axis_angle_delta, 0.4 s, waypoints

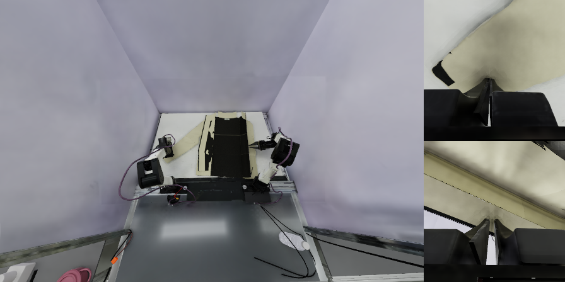R 305 -304 94, 25 70 -67, -92 -5 -40, 7. L 267 368 26, 43 11 -90, 21 -98 -3, 0. Camera -153 16 959, 51 0 -86, -1 -100 -1

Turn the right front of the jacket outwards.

right position: -1.6 -0.4 -0.5; rotation: -0.40 0.72 0.57 5.7; gripper: 2.5
left position: -1.0 -0.7 -0.9; rotation: -0.61 0.78 -0.16 3.2
